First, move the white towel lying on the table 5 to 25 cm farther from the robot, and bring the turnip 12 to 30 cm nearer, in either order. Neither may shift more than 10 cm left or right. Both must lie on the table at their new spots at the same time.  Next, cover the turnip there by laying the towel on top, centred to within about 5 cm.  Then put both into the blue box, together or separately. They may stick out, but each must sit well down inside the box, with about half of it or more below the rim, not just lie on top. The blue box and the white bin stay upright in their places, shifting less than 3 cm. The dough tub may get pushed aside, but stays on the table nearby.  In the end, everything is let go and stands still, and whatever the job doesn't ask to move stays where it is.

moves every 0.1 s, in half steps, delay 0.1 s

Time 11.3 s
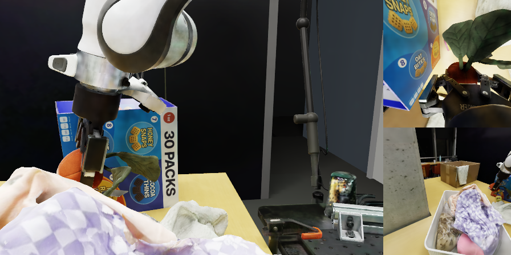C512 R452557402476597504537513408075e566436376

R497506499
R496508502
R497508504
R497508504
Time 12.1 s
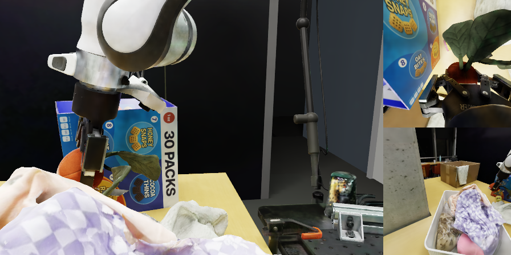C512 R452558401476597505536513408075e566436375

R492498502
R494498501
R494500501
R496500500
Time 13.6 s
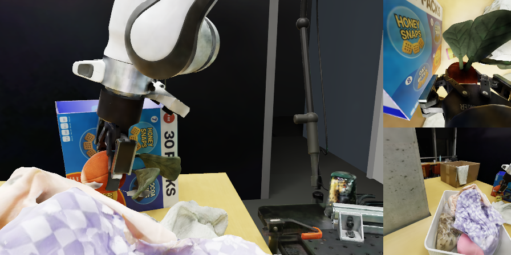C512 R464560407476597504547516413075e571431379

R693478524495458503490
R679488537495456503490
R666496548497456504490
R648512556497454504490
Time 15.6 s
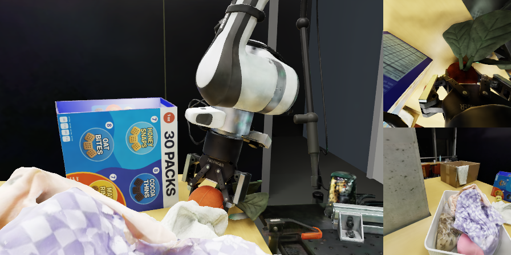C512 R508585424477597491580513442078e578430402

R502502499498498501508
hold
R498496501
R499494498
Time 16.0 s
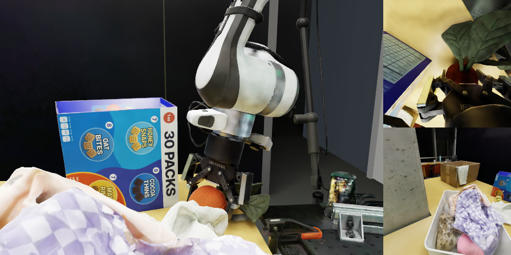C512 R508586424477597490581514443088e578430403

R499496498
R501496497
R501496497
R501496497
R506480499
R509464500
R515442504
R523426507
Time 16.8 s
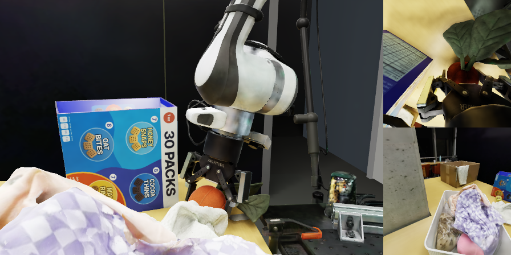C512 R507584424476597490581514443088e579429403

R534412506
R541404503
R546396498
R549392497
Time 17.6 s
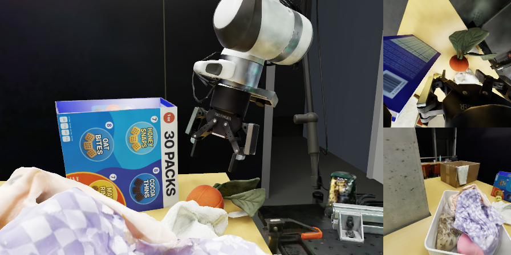C512 R511560428474596489581515443088e595416393

R528492489504502494500
R524498491504502494500
R521500492502502495500
R518498496502502495500
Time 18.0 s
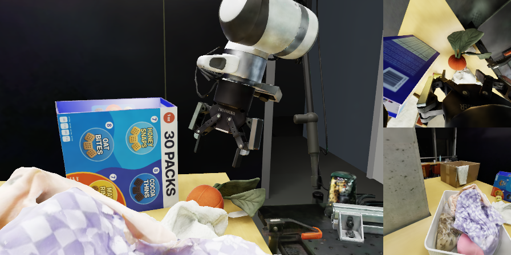C512 R512559427475596489581515443088e598415391

R514496498
R510496498
R505496497
R504498498
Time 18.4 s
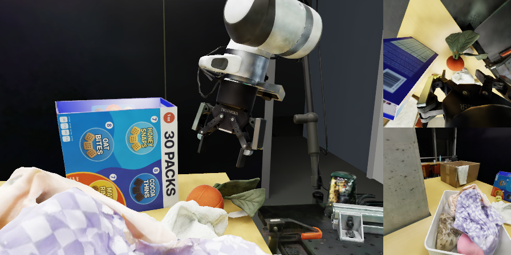C512 R514559427476597490581514443088e599414391

hold
hold
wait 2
R503508483497512499500
R507514468496522500500
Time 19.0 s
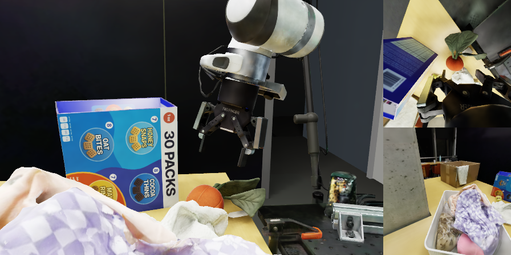C512 R515558426477597490580514442088e599414390

R517528437493544499500
R523536412491560500500
R528542391491574500500
R532544385491580500500
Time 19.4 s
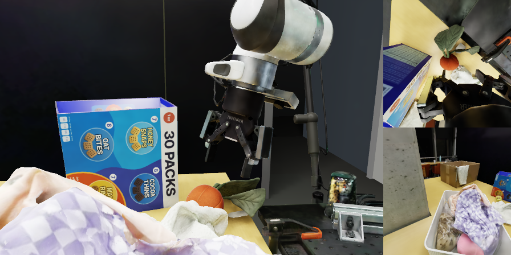C512 R517562417477597490567509426088e598414388

R536546388490582498500
R536548394490584498500
R528558414492572497500
R519568433494560496500
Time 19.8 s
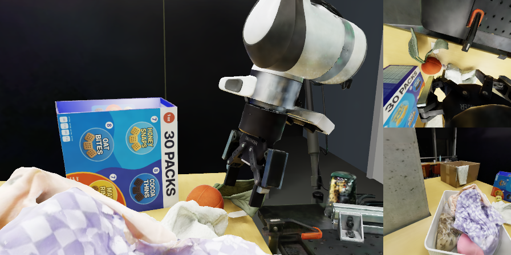C512 R522568399474596493533502406088e596415383

R509560463496540497500
R494570487499522498500
R483562506500512500500
R474578510502506499500e402562475
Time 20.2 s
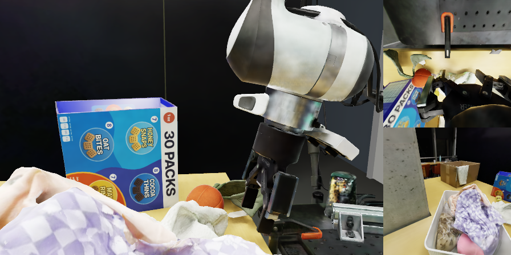C512 R526574391474596495513499401088e588418382

R453574503
R437566497
R423550492505498496500
R418538495505500496500
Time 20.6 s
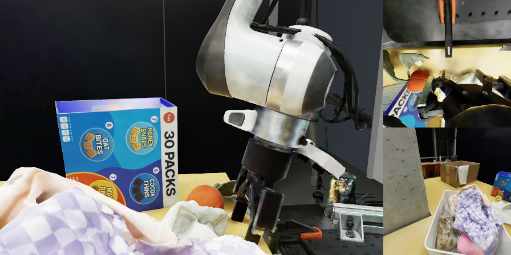C512 R520581391472596495512498401088e580424380

R417528497505502496500
R417524497505504496500
R418522499503506496500
R413524499500506496500e438606636
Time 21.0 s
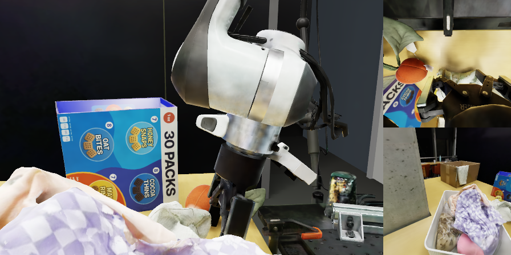C512 R508581389472596497514501401088e574429388

R420528500496506495500
R430532498495506494500
R465512497497506493500
R495490494496504491500
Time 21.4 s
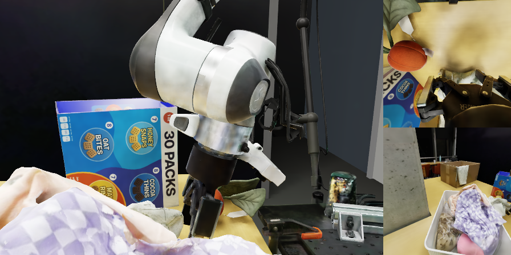C512 R497582390471596498513502401088e569438401

R521450503497504493500
R535416512497502493500e549462530
R526398532496488497500e563462554
R511386546496474502500
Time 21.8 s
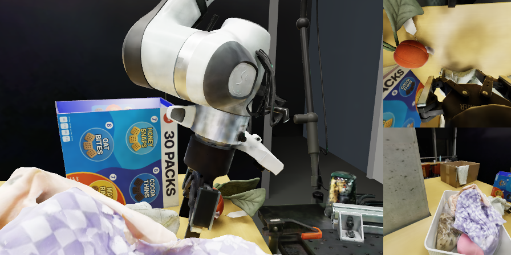C512 R498576391473596497512501401088e571439407

R489396556495458504500
R476414558500454513500
R480448536496466511500
R491478509494480505500e523528562
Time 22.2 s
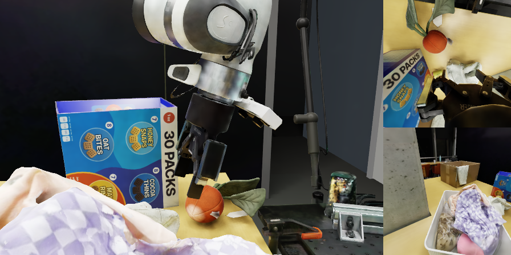C512 R496561400468595495530505405088e580435416

R498496490495488498500
R500504482496492495500
R501502484496494495500
R500498491497496495500
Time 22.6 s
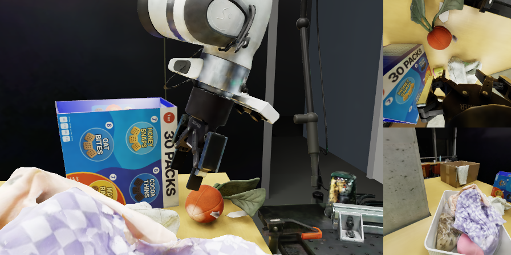C512 R496559401467594492536504407088e583436421

R498498496
R497498504
R501498506
R505500506
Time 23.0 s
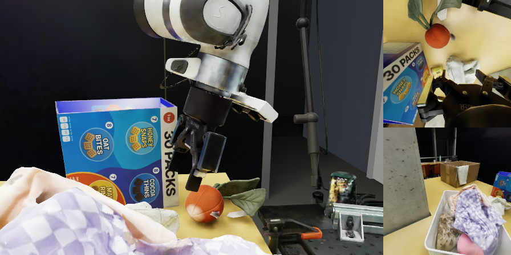C512 R495559400468594490537503407088e582438422

R507498506
R508498503
R509498500
R509496500
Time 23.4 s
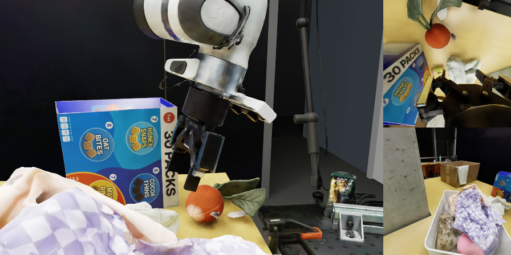C512 R495559400468594490535502407088e582439423

R509498500
R508498503
R508498503
R506498504
R504498505
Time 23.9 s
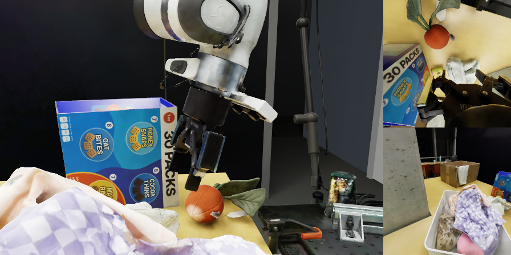C512 R495559400468594490535502406088e582439423

R504498503
R502498504
R502498504
hold
hold
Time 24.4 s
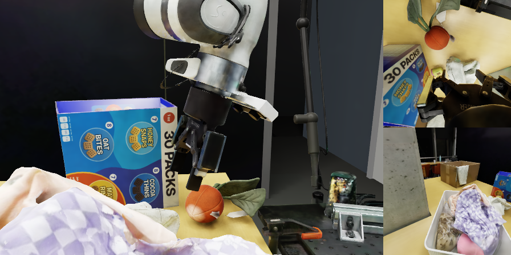C512 R496559400469595490535502406088e582439423

hold
hold
hold
hold
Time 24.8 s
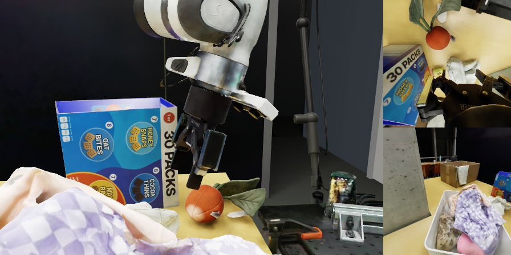C512 R496559401469595491535502406088e583438423

hold
R498504496
R498502496
R497502495
R497500495
R496500495
R496500495
R494500496
R494500496
R492500497e500500500
R486502504503500505500e499498498
R480504514504500509500e498494492
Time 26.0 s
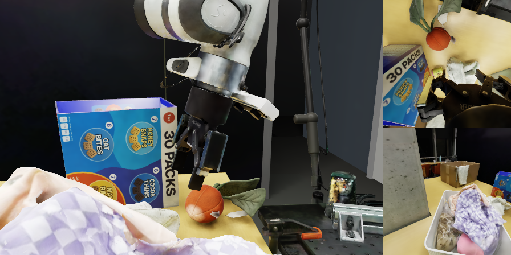C512 R496559401469595491536503407088e582438422

R471508527508504512500e498490486
R464510537509508515500e496484478
R458508542509512518500e496478469
R451504541505520520500e497474461
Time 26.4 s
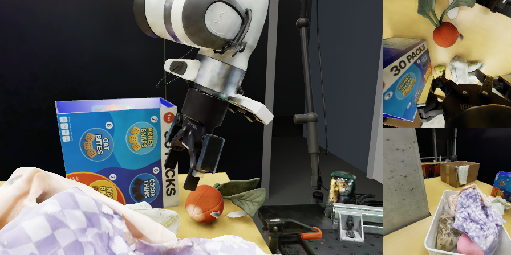C512 R493560405465593495544511411088e582437421

R448498540501526522500e498470454
R445492533495532522500e500466449
R448486520489532523500e503462445
R452480505482530522500e508458441
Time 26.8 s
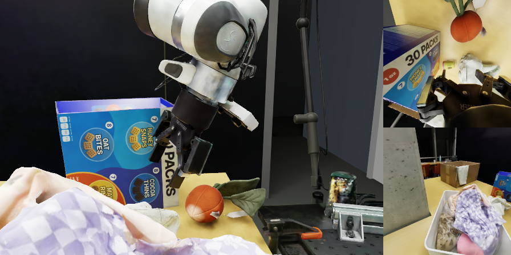C512 R484560412455589501548525416088e581434415

R461478492477526517500e511456439
R473478480472524511500e516456440
R482480471469522506500e521458441
R493484461466522498500e524458444
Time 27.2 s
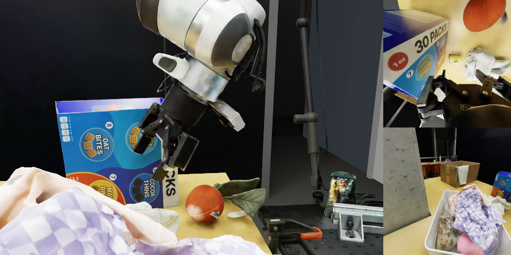C512 R477556413447584499549530418088e582429407

R511490453464520490500e528460447
R532498441463522482500e532460452
R550506437461522474500e536462450
R566512438463524469500e538462449
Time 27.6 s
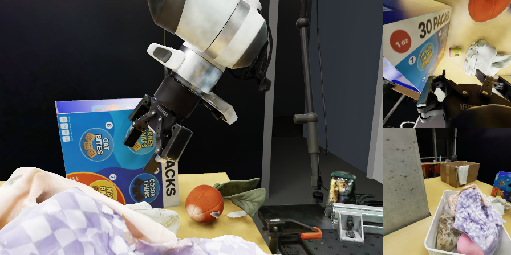C512 R474552410446584493554528421088e585424400

R579514443467528463500e539464451
R585514451470532461500e539468455
R587516459475536461500e537472461
R584520467480538463500e531478468
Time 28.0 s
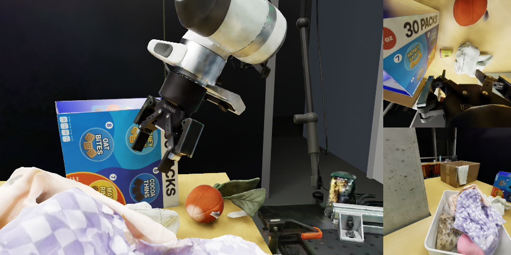C512 R481552404457589486560517422088e589419394

R580522473483538464500e526482475
R571524477485540467500e520486482
R561524480486540471500e516490486
R548522484486540476500e507494492
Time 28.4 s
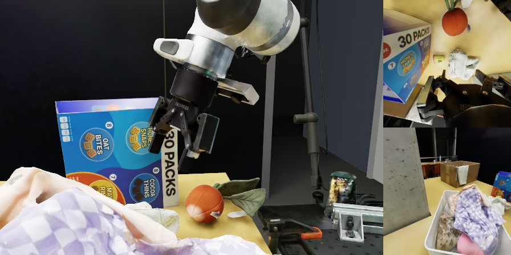C512 R489552402467593485561510422088e594416389

R535522486486540480500e503498496
R526522485486538484500
R522524485487538486500
R520524486487538486500
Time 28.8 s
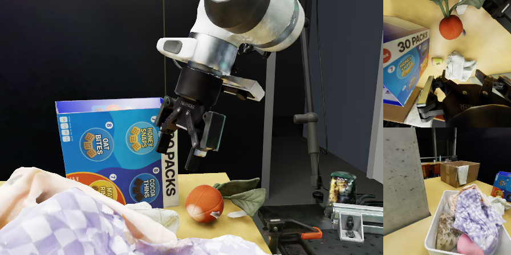C512 R492551402469594486561508421088e595415388

R519524484487538486500
R514522487487538486500
R507516492487538491500
R500510496488536493500
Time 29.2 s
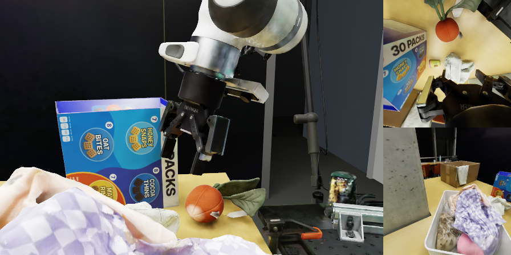C512 R495553400472595486560506420088e595415388

R497508499488534494500
R496506500491532495500
R494504501491528495500
R494502501492524497500
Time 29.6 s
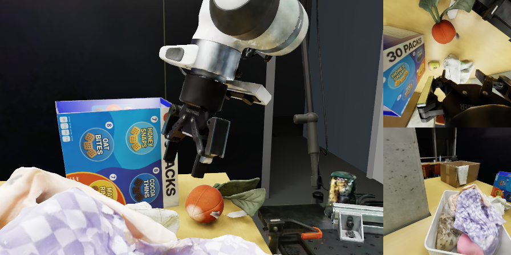C512 R496554400473595485555503417088e595415388

R492500502495518498500
R492498502496514500500
R492498502497510499500
R494498501498506501500
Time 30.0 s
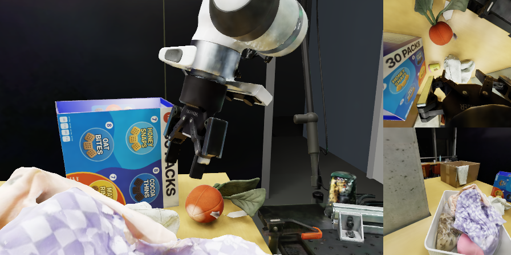C512 R495555400473595485549500413088e595416388

R496498502
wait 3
R492518502
R484536503500502500500
R467568505
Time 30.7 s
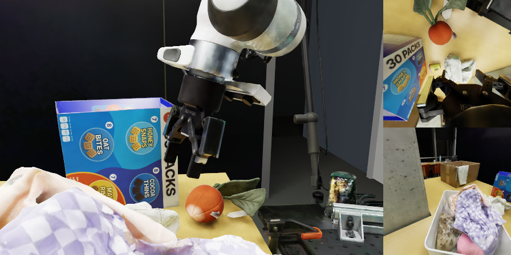C512 R495555400473595485547500412088e593416389

R454594506500504500500
R449604504
R448604502500504500500
R453592500
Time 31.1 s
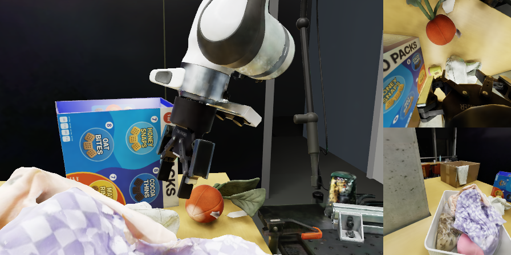C512 R490566400473595485545499411088e585422394

R461578496
R466568494
R471562494
R475558494
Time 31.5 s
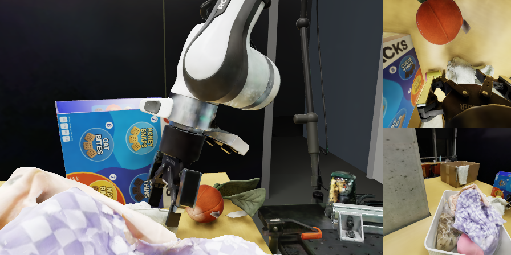C512 R486578400473595485544498410088e575431399

R477554493
R483538497
R487522500
R490510502
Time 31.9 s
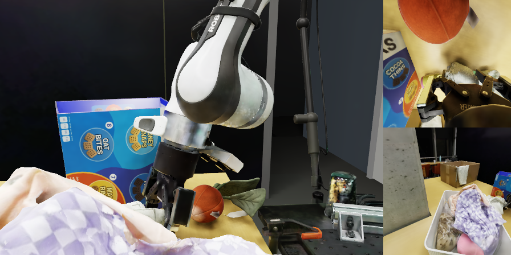C512 R483585399473595484544498410088e570436400

R493502503
R496500502505498502460
R498500501505498502460
R499500498504500500460
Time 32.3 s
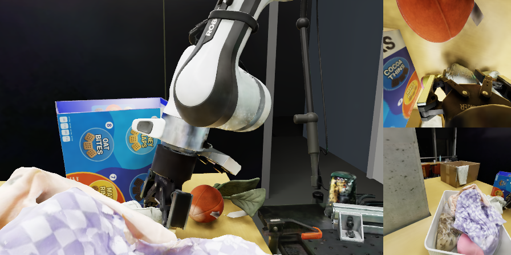C512 R482585399472595485544499410080e569437400

R502502499502500499460
R502500499500500500460
R503500501500500500460
R503500501500500500460
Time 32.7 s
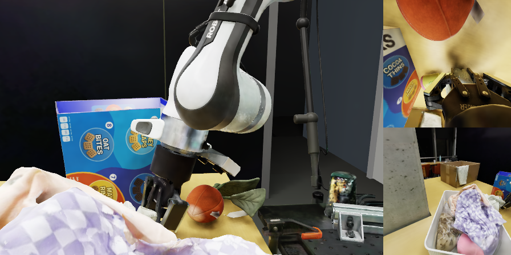C512 R482585399472595486544500410041e569437399

R503500501500500500463
R503500501500500500463
R503500501500500500463
hold
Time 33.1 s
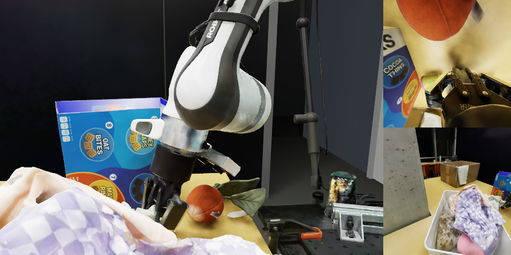C512 R482585399472595486544500410037e569437399

hold
hold
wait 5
R507478501
R513458500
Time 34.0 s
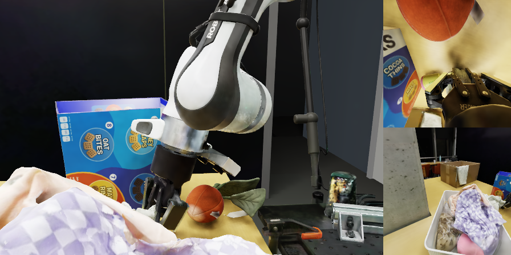C512 R482585399472595486544500410037e569437399

R525412501
R536372501498498501490
R554338501
R571318504496496500490
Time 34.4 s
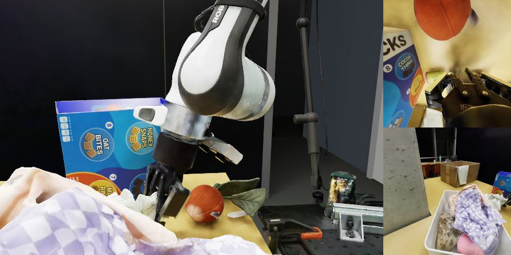C512 R483577401471595487544501410037e575431398

R598324520495484503490
R618338530492472506490
R636380553489456510490
R608422542491462509490
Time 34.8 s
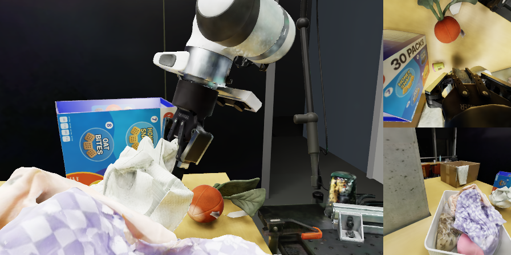C512 R493555405470594482551500414037e593417393

R611446552488452512490
R601462565485444516490
R600466590483434519490
R583468620480430518490
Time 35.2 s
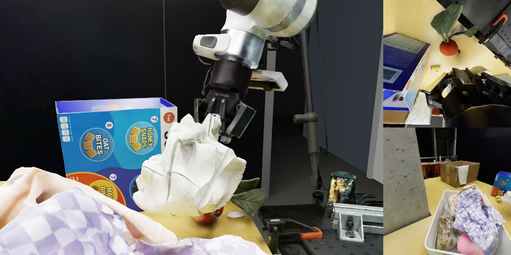C512 R511549417473592471570498429037e605412390

R560466637478428519490
R534470641477430517490
R511478641476434516490
R493490612480446514490
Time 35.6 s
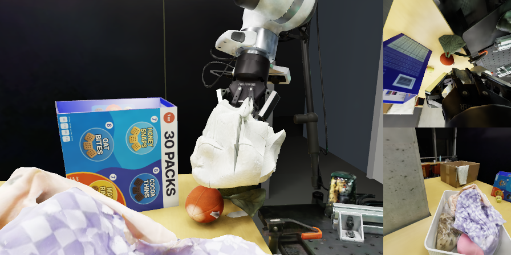C512 R526545438481588457589497455037e607414399

R481496586484456512490
R474496548487470510490
R472490520490480507490
R474486506492486506490
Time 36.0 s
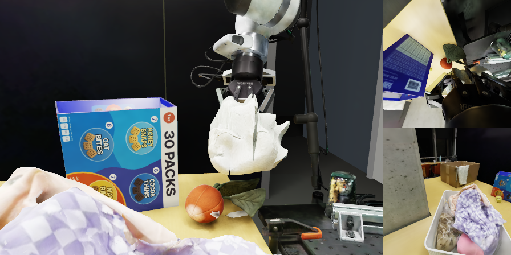C512 R528546451487585449596498471037e603419411

R478482500494490507490
R479480497494492507490
R480480496494492507490
R482484495494494505490
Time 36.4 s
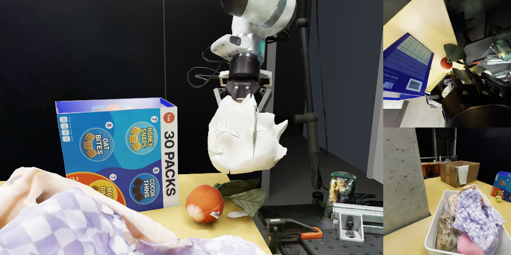C512 R527545452488584447597498474037e602421413

R485490496495496504490
R487498495
R491502495
R494502496
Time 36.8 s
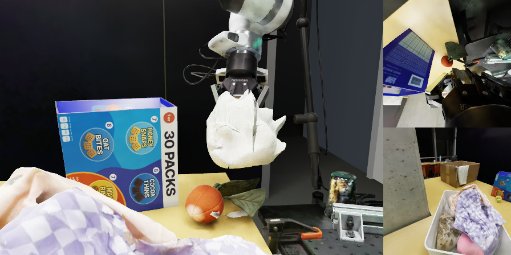C512 R526544452488583446597499477037e602421414

R496500497
R496498497
R497496499
hold
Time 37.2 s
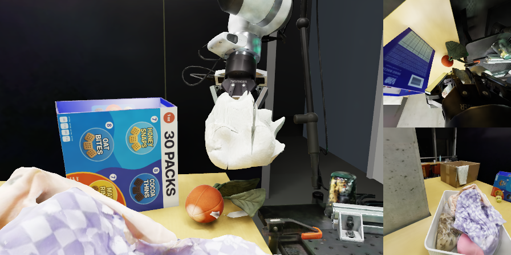C512 R525544451487583445597499477036e601422414

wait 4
R500514500
R496532500
R491558500498500501490
R485582501496502502490
